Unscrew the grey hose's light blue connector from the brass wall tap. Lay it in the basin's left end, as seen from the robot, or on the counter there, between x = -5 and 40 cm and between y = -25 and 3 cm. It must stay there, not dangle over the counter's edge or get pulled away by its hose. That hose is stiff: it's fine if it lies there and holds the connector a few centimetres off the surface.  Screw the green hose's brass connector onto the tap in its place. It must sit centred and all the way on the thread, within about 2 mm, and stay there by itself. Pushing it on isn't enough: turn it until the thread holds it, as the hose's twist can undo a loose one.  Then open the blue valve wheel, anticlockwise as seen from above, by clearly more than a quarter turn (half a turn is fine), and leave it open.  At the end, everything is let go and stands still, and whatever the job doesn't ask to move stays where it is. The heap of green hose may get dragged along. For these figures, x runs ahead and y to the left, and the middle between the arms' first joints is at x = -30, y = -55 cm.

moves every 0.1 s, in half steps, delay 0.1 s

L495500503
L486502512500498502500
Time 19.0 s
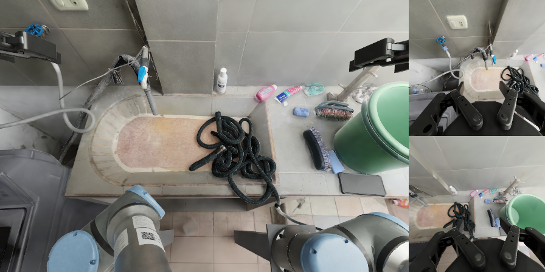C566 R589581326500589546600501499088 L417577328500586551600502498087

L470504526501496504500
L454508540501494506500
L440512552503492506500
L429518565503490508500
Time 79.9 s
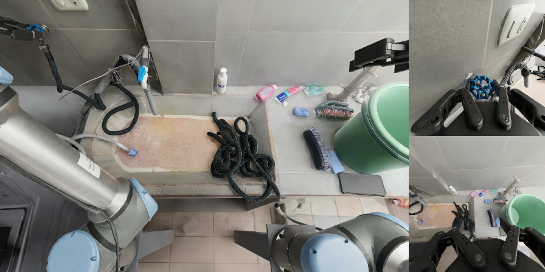C566 R589581326500589546600501499087 L350624411545564562581499441059

L500498500500490500500
L500496500500488500500
L500496502500486500500
L498498502500482500500
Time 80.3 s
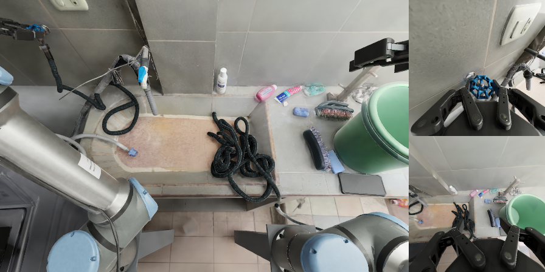C566 R589581326500589546600501499087 L350624411541564566585499448059

L498498502500482500500
L498498500500482500500
L498498500500482500500
L498498500500480498500
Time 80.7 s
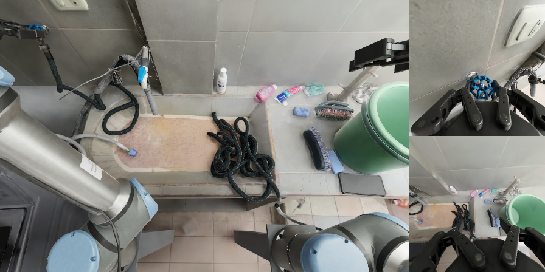C566 R589581326500589546600501499087 L350624411533564570591499458059

L498496500500480498500
L498496500500478500500
L498496500498478500500
L498496500500476500500
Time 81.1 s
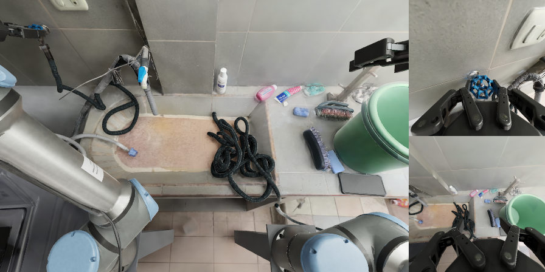C566 R589581326500589546600501499087 L349624411524564573596498471059

L498496502500476500500
L498498500500476500500
L498498500498476500500
L498498500500474498500
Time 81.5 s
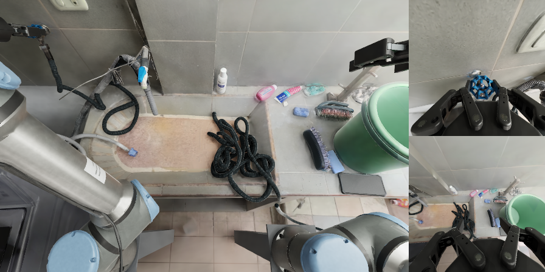C566 R589581326500589546600501499087 L349624411511564576599498488059

L498496502500472500500
L498496500500470500500
L498496500498470500500
L496498499500470498500
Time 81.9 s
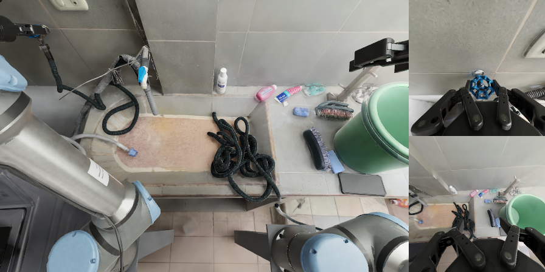C566 R589581326500589546600501499087 L348624411499565576600497504059

L498498500500470498500
L496498499500470500500
L496498497498470500500
L496496499500470500500
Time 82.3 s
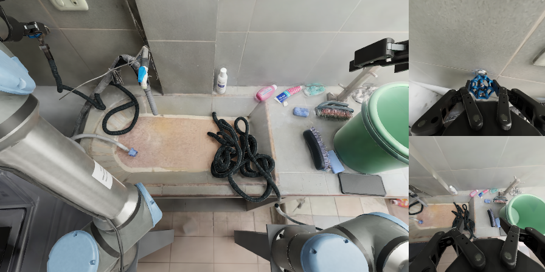C566 R589581326500589546600501499087 L348624411485565574597497523059

L496496497500468498500
L496496497500468500500
L498496498500470500500
L498496498500470500500
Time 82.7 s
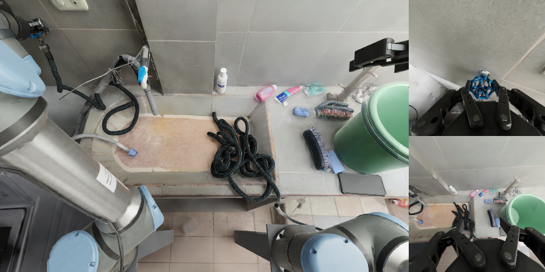C566 R589581326500589546600501499087 L347624411471565570591496542059

L496496497500470498500
L496498499498470498500
L496498499498470500500
L496498499500470500500
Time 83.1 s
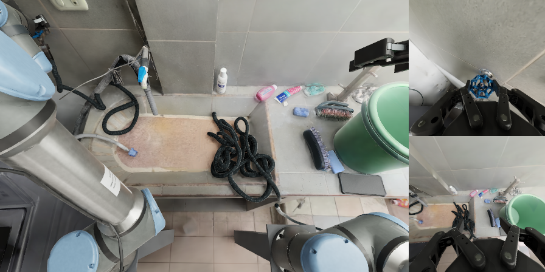C566 R589581326500589546600501499087 L347624410459566562581496558059

L496498497500468500500
L496498499500468498500
L496498499498468500500
L496498499500470500500
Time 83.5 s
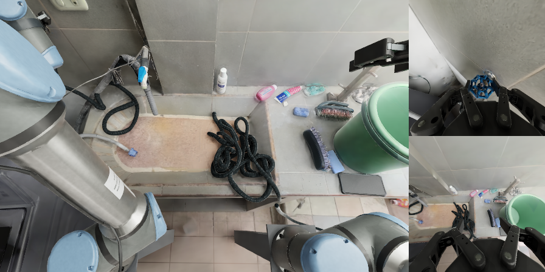C566 R589581326500589546600501499087 L347624410447567553568496573059

L496498497500470500500
L498500500500482498500
L498500500500492500500
hold
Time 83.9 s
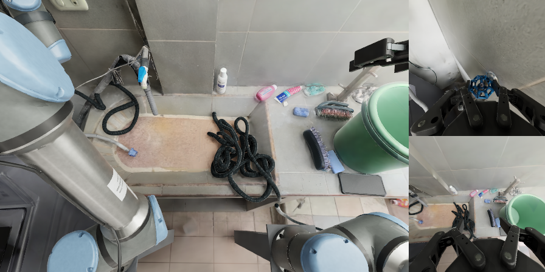C566 R589581326500589546600501499087 L346624410441567545558496581059

hold
hold
L500500500500500500515
L500500500500500500515
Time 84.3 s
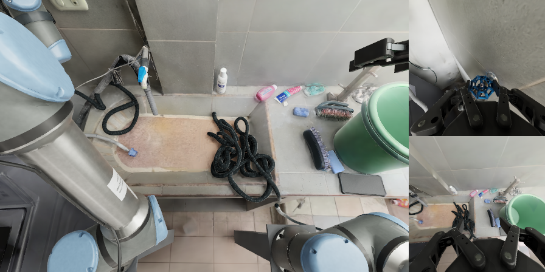C566 R589581326500589546600501499087 L346624410441567545558496581060

L500500500500500500514
hold
hold
hold
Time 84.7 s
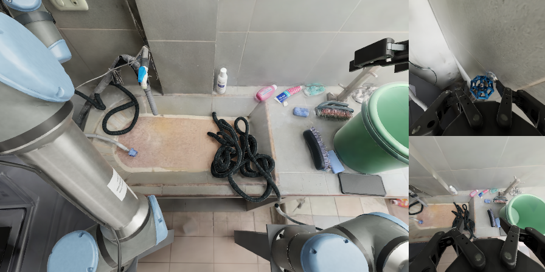C566 R589581326500589546600501499087 L346624410441567545558496581074

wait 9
L520474485
L561430456
L577410440
L552440461
L516480486
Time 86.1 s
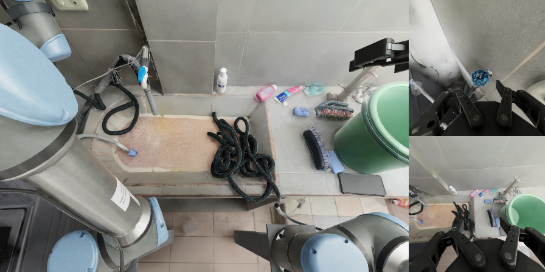C566 R589581326500589546600501499087 L356612402441567545558496581074

L500500500
hold
hold
hold
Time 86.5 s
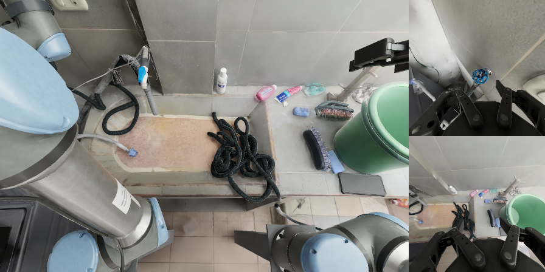C566 R589581326500589546600501499087 L356612402441567545558496581074

hold
hold
hold
hold
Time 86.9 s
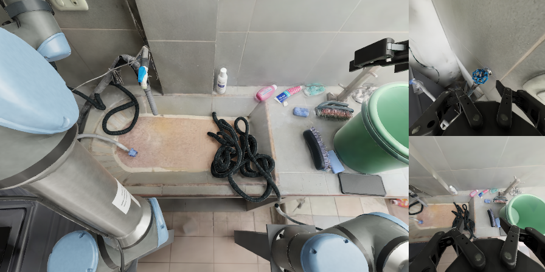C566 R589581326500589546600501499087 L356612402441567545558496581074

hold
hold
hold
hold
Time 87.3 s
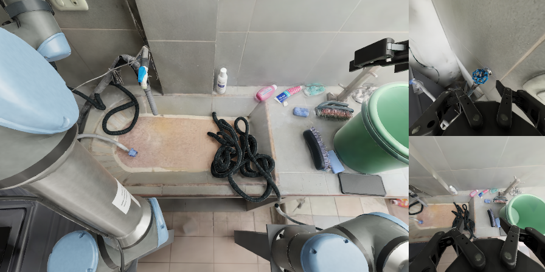C566 R589581326500589546600501499087 L356612402441567545558496581074

done
